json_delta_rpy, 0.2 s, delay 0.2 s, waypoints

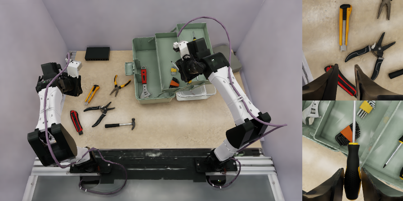R 355 -149 279, 54 27 -79, 53 -84 7, 26. L 337 377 184, 61 -17 -77, -27 -96 0, 28. Camera -161 15 972, 48 -1 -88, -1 -100 0

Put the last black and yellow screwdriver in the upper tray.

{"right": {"position": {"x": 29.7, "y": -35.3, "z": 20.0}, "rotation": {"roll": 3.4, "pitch": -2.1, "yaw": -7.7}, "grip": 0.00}, "left": {"position": {"x": 0.2, "y": -0.1, "z": 0.5}, "rotation": {"roll": -0.3, "pitch": 0.4, "yaw": -0.3}}}
